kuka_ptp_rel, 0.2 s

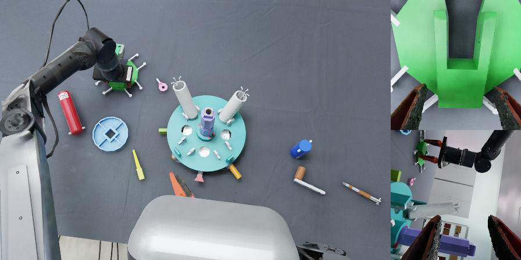R joints -29 166 -43 -145 -73 -45, 263 75 183, 83 55 -6, -6 19 98, 41. L joints -25 154 -122 10 75 -34, 552 300 21, -1 1 -100, 0 -100 -1, 59. Camera 159 23 1027, 26 3 -96, 10 -99 0

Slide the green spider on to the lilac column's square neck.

R: GRIP(41.7)
L: PTP_REL {A1 -0.05, A2 0.26, A3 -0.71, A4 -0.48, A5 0.12, A6 0.41}
L: GRIP(24.4)
